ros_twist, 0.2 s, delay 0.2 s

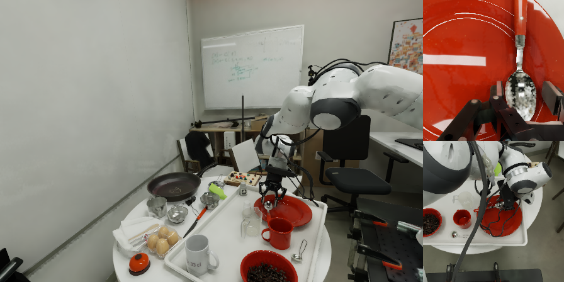R 542 -154 31, 5 51 -86, 95 25 20, 52. Camera 315 732 595, 50 -83 -26, -86 -51 -5

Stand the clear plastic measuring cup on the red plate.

twist: {linear: {x: 0.036, y: 0.095, z: 0.106}, angular: {x: -0.26, y: 0.06, z: -0.01}}
gripper: {position: 0.051}
